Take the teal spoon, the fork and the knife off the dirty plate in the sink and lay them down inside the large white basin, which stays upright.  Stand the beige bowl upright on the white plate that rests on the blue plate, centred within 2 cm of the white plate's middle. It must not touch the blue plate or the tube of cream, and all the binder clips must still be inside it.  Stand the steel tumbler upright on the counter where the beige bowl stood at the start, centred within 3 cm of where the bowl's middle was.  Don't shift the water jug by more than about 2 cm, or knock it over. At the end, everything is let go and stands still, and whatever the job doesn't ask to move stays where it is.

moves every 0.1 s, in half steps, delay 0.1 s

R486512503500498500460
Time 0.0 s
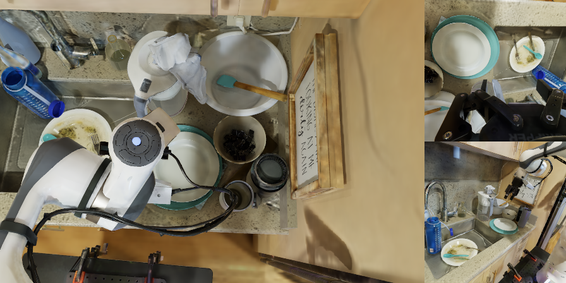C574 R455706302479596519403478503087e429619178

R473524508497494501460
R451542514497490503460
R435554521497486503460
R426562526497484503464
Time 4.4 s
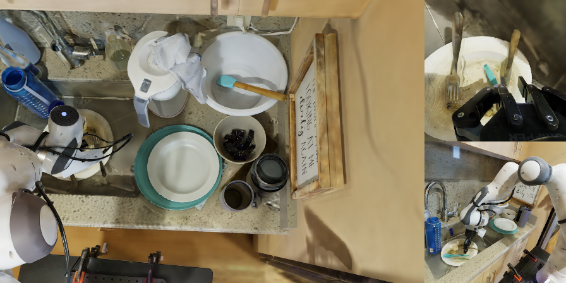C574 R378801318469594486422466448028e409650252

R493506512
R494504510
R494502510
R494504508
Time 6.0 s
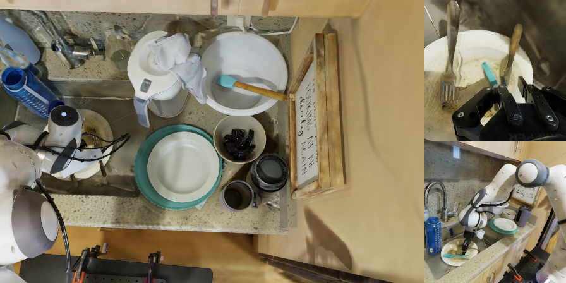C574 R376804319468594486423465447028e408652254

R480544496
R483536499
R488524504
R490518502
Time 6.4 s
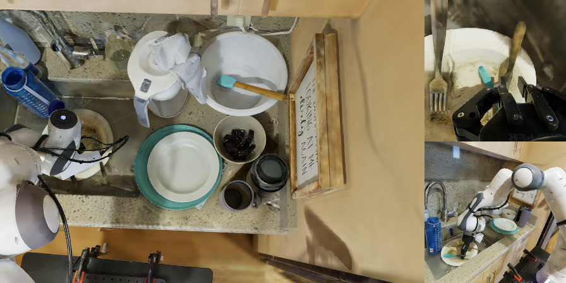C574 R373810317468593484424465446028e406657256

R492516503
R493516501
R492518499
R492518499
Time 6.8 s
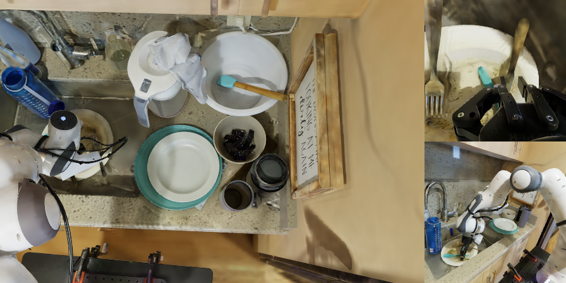C574 R372812317468593484423465446028e406659258

R494514500
R496508500
R497504501
hold
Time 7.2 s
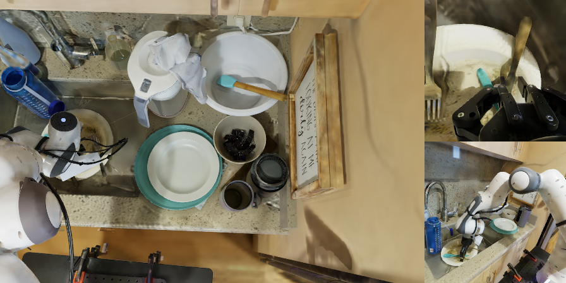C574 R371814317468593484423465447028e406660258

R497500501499500502471
R497500501499500502471
R497500501500500500474
R498500499500500500482
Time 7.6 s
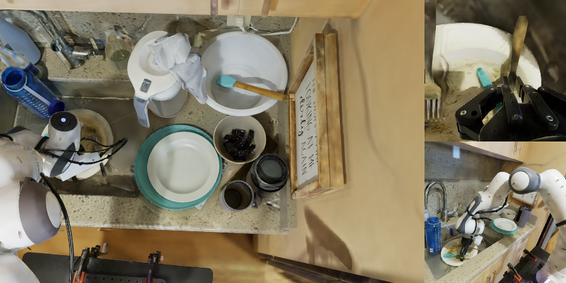C574 R371814317468593484423465447017e406660258

R500500500500500500482
R500500500500500500482
R500452500
R500404500
R501406498
R503420488
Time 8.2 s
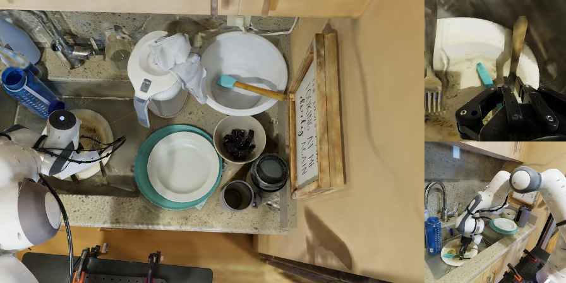C574 R370810320467593486424465446017e406659257

R512450477494500498490
R516474472493500495490
R516486476493500495490
R510490487
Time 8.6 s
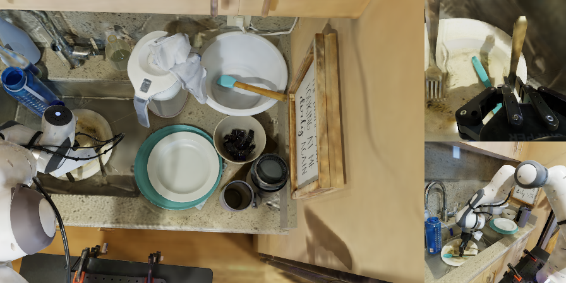C574 R371803318467593485424464447017e407653254

R502494494
R499496502
R498500504
R498502504
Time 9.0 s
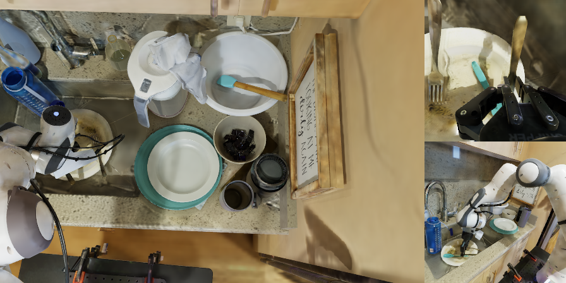C574 R371802317468593484423464447017e407652253

R500502504
R498502504
R498502504
R498502504
R498502504
R498502504
R498502504
R527470503503504503490
R555440499506508507490
R587406493507512509490
R607380482508514512490
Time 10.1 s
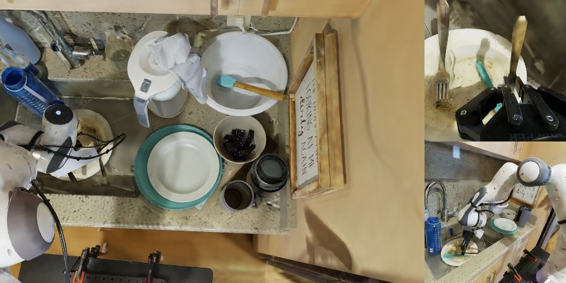C574 R377798319467593486422465448017e410648250

R616368471509516515490
R615366463509518515490
R613372458510518513490
R612376456511518509490
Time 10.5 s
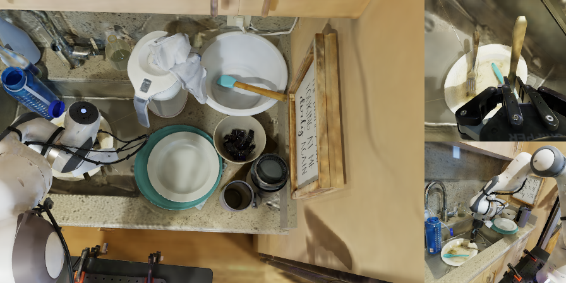C574 R393782318462592491420463454017e418638241

R612382456512518507490
R614386456513518505490
R615394457512518503490
R619398459511518500490
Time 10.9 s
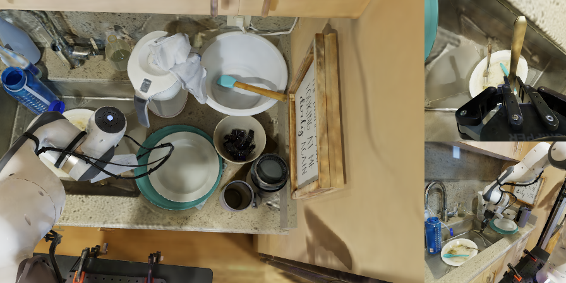C574 R411766314460592499416463461017e424628227

R621406459510516498490
R619412463509518495490
R606426469507516494490
R592436476505516493490
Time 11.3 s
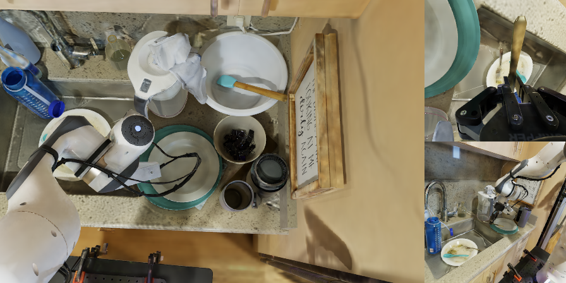C574 R433751310462592507412466468017e428622214

R582444480505514493490
R579450487506514492490
R581452493504516491490
R582454495504516491490
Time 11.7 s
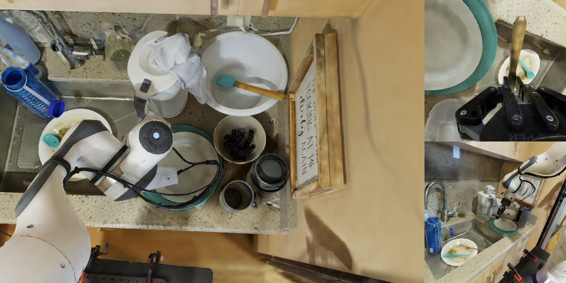C574 R446744308466593511408470474017e430620207

R585454503504516491490
R589452511504514491490
R589452515504514491490
R590454524504514491490
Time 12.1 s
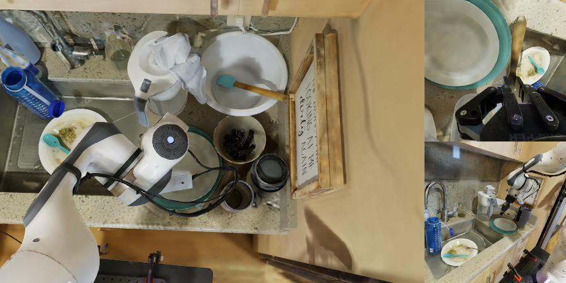C574 R459738309472595515405475481017e431620204

R590458529504514491490
R588462532504514491490
R590466540504514491490
R591472547502514490490
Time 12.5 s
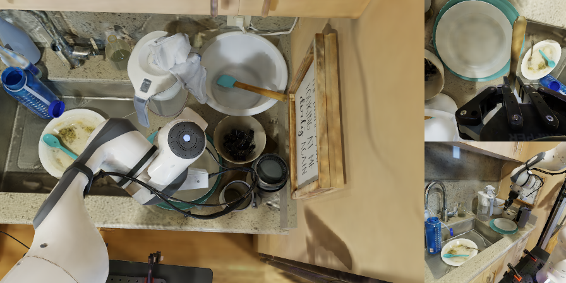C574 R470732311476595519403479487017e432620204

R591476553502514490490
R589482561502514490490
R590484566502512490490
R588486569502512490490
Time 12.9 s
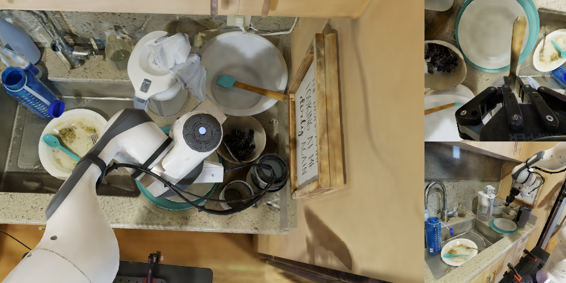C574 R483727318483596523401484495017e434621209

R588490576502510490490
R585492581502510490490
R581494586501510492490
R577498591503508493490
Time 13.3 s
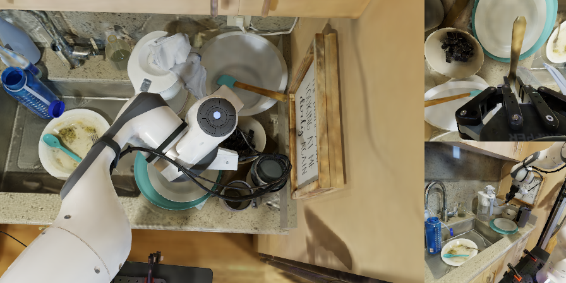C574 R494724326489596526401488501017e436624216

R573502595504508495490
R570504598504508495490
R563508604505506498490
R558510611507506499490
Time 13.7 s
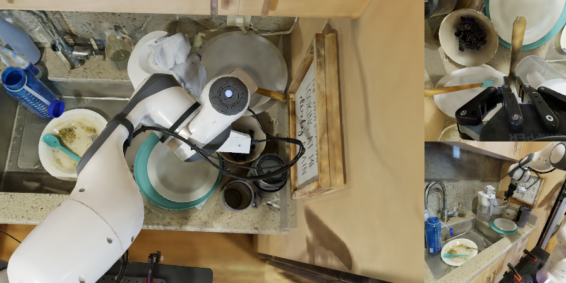C574 R503723335494596527400492504017e439628225

R554514614508506501490
R552520615510504502490
R548526618511504505490
R547530617511502505490
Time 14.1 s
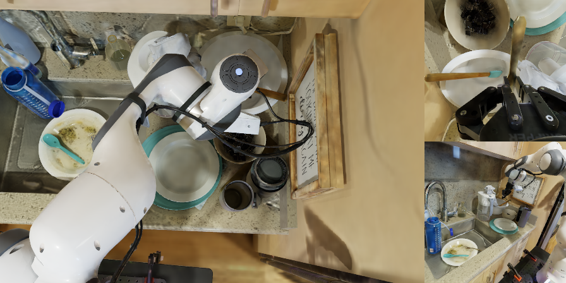C574 R510723348496596529400494507017e443635235

R542538617512502507490
R540546616514502508490
R537552615513500510490
R533564607515500511490
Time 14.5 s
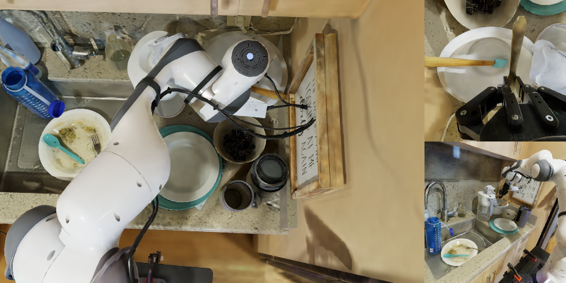C574 R516728362496594533401493508017e449646245

R529574601516500513490
R527578596516500513490
R521586585515498515490
R516592576515496515490
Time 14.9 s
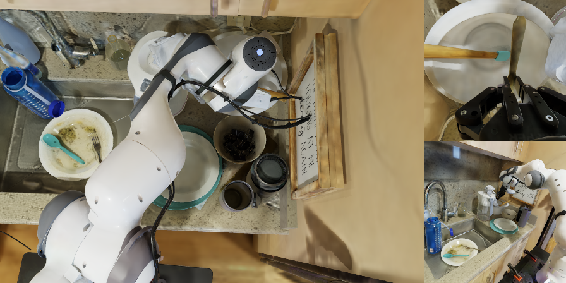C574 R518737372492593536401489508017e454657251

R514590566515496515490
R513568553514496512490
R510558543513496510490
R504548536513496510490
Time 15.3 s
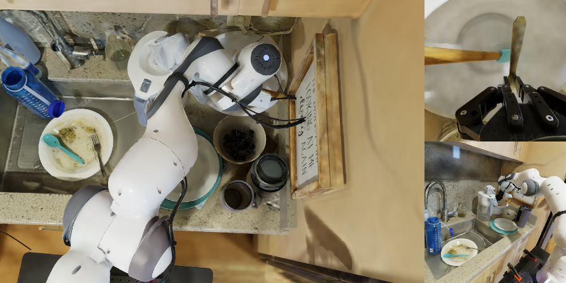C574 R520750378488591539402483508017e459670256

R501544533511494509490
R501542529511494509490
R503538525512496507490
R503534523512496507490
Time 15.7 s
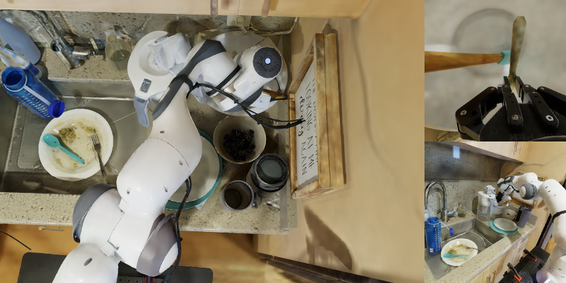C574 R519755380485591540402481507017e461676257

R504530521510496506490
R504526521510498506490
R504526521510498506490
R503526519510498506490
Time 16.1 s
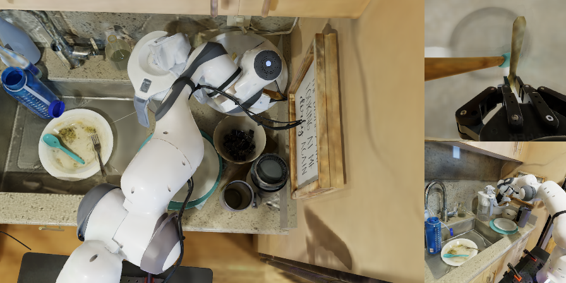C574 R519758381485590540402480506017e461678258

R503522519510498506490
R504516517510498506490
R505512515511498505490
R503508514511498505490
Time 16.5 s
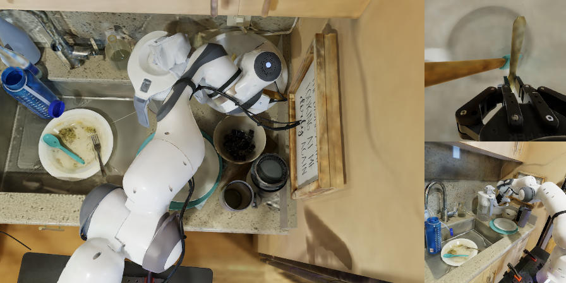C574 R519760381484590540402480506017e462680258

R503508514511498505490
R503508514511498505490
R506508511509498504490
R507508509506500500490
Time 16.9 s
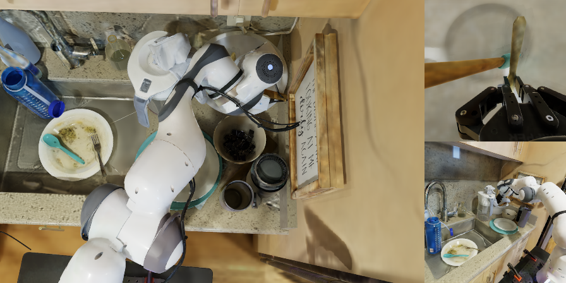C574 R519760382482589542403478505017e462681258

R506504507
R501502507
R498498506
hold
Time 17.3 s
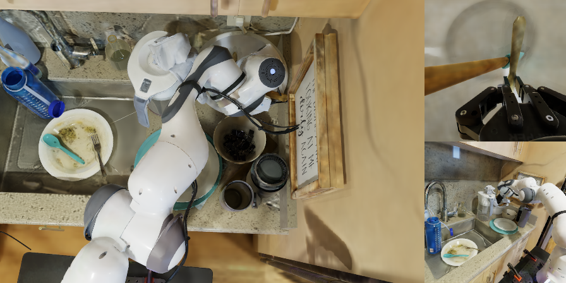C574 R520761383482588544403477504017e463682258

hold
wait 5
R500502496
R502502496
R502502496
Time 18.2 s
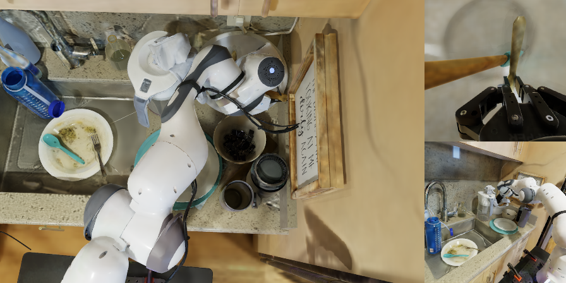C574 R519761384482588545403478504017e463683258

R502502496498500499514
R502500496497500501510
R500500496497500501510
hold
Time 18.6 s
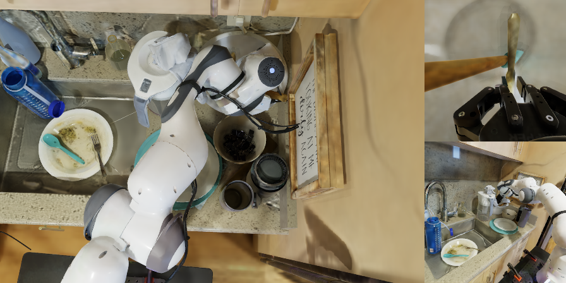C574 R520761383482588544403478504026e463683258

R501464481497500497500
R505428463497500492500
R499394430496498490500
R492372399493496486500
